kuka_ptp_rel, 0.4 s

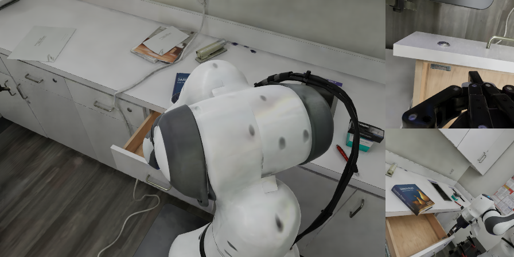R joints 28 -5 13 -160 1 156 31, 294 251 1, 2 1 -100, -13 99 1, 0. Camera -200 2 860, 59 27 -76, 42 -91 1

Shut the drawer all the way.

PTP_REL {A1 2.79, A2 2.40, A3 5.54, A4 1.48, A5 -0.60, A6 0.14, A7 12.33}
GRIP(0.0)
